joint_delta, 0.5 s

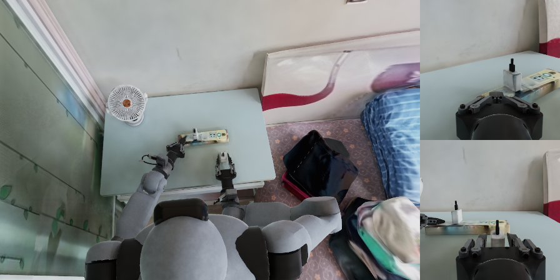R joints -35 50 -64 97 36 31 70, 465 -132 34, 99 1 -12, 1 -100 0, 42. L joints 58 -71 -3 -88 -17 11 3, 578 34 28, 82 -47 -32, -50 -87 0, 0. Camera -45 -48 1268, 43 -2 -90, -9 -100 -2

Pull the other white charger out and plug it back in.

R564438600718755249483501 L504500503506502504499500
